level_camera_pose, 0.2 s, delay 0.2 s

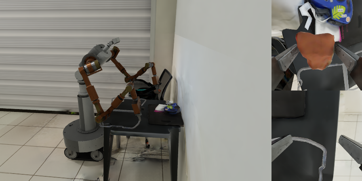R 39 710 1316, 27 96 -2, -11 1 -99, 84. L 237 649 1782, 21 93 -31, -31 -24 -92, 65. Camera 809, 0 34 94, 100 0 0
R510677579527596498489501401084 L559662696521593469469476408065

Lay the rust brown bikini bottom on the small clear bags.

L562668674517592465464473411058
